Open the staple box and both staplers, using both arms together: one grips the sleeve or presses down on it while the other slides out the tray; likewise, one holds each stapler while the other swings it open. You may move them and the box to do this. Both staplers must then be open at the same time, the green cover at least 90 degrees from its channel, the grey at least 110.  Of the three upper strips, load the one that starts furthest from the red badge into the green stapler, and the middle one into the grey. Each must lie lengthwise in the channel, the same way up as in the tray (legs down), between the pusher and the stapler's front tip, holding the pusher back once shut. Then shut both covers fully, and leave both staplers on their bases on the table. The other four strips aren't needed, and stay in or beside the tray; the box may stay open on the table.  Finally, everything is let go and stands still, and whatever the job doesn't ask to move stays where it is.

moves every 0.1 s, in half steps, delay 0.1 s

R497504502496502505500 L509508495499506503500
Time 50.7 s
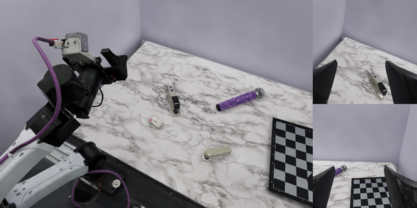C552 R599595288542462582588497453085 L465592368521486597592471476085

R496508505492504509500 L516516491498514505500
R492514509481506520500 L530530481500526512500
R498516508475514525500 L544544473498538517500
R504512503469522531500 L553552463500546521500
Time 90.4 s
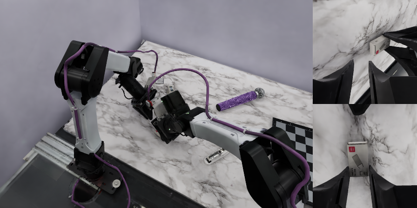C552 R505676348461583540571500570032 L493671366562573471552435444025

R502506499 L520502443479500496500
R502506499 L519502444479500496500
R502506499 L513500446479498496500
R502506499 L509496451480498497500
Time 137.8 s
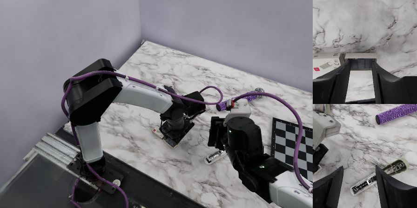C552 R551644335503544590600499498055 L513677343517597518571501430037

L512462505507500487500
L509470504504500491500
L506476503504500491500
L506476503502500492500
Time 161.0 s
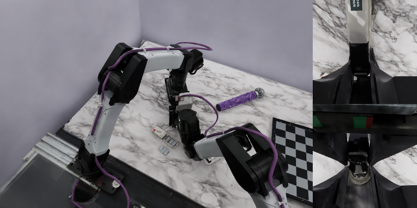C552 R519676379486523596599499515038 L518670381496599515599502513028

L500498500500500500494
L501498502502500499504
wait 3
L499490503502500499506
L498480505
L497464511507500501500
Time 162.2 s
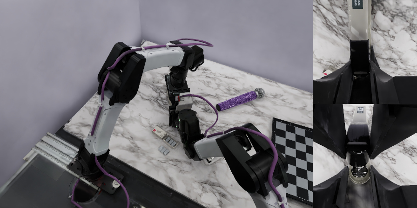C552 R519676379486523596599499515038 L518663383496598517599502513028

L494434542519500501500
L493440548519500501500
L492444551519500501500
L492446555520500503500
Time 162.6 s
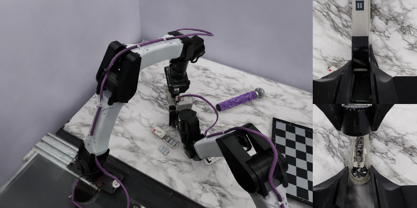C552 R519676379486523596599499515038 L518657387496598522599501514028

L492450559520502503500
L491460562519502505500
L491472558515502506500
L492486555511504508500
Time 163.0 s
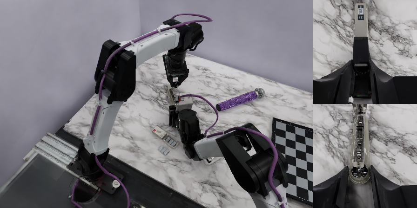C552 R519676379486523596599499514038 L517647396498595532599497516028

L493498552509504511500
L494504554509506511500
L492504559511506512500
L492508567511506512500
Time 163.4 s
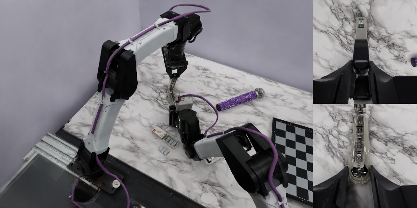C552 R519676379487523596599499514038 L516644402497594535599497515028

L490512572513504511500
L489516575513504511500
L491522574513504511500
L491528574515504510500
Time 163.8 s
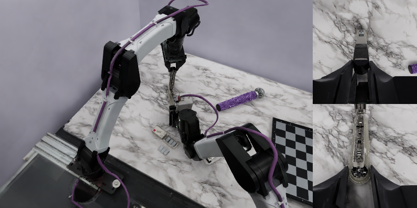C552 R520676379487523596599499514038 L515642411497591540599497515028

L490532577516504512500
L490540577516502512500
L492544583516502512500
L491552586516502512500
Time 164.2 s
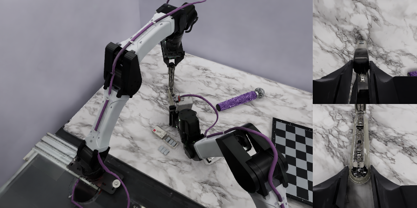C552 R519676379486523596599499514038 L514642417496589545599497514028

L491556581516502512500
L492556564511502512500
L496558555509502511500
L495558549509502511500
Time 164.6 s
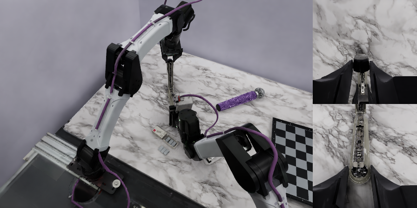C552 R519676379486523596599499514038 L513643425496586550599497514028

L497560548506500510500
L498560545506500510500
L498560540506500510500
L498560538503500510500
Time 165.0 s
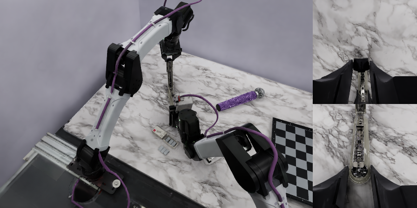C552 R519676379486523596599499514038 L512645428495585553599497514028

L499560535503502510500
L497562536503500510500
L499560531502500508500
L500558528502500508500
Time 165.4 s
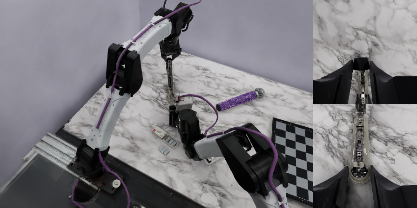C552 R519676379486523596599499514038 L512646430495584554599497513028

L499556523500500509500
L500554521500500509500
L499552519500500509500
L499552519500500509500
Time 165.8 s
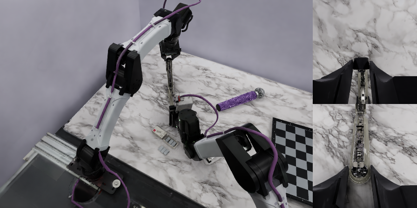C552 R519676379486523596599499514038 L512646431495583555599498513028

L500550516498500508500
L501542506496502505500
L503532494493502504500
L504518479489504501500
